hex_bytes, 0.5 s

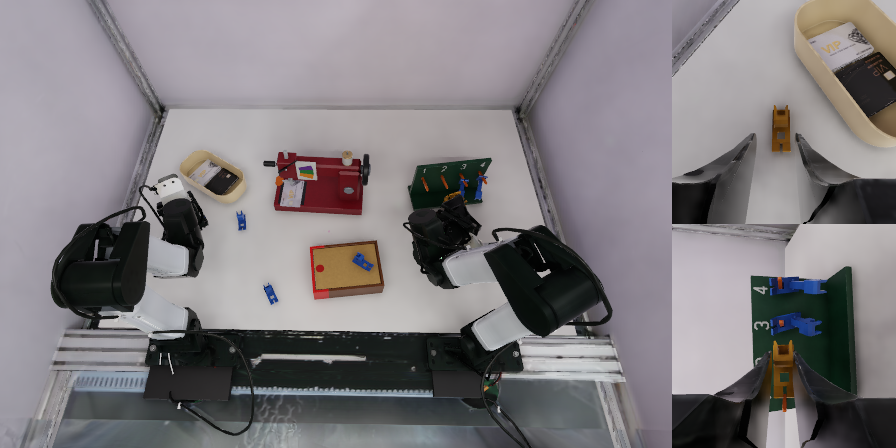R 284 765 468, 71 17 68, 1 97 -25, 14. L -398 821 489, -42 35 83, 89 1 45, 31. Camera 874, -1 88 48, 100 1 0

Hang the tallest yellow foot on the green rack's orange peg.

7977FA84B80A7FA81FFFF8008008008008008009E3
